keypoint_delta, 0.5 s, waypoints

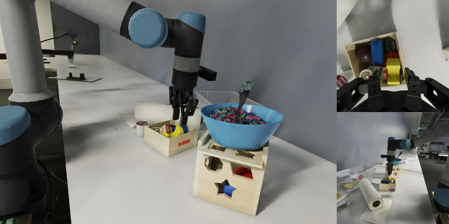R 47 234 666, -5 99 10, 46 11 -88, 39. Camera 350, 2 31 95, 100 -5 0

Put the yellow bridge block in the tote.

R498530504497500503502501496
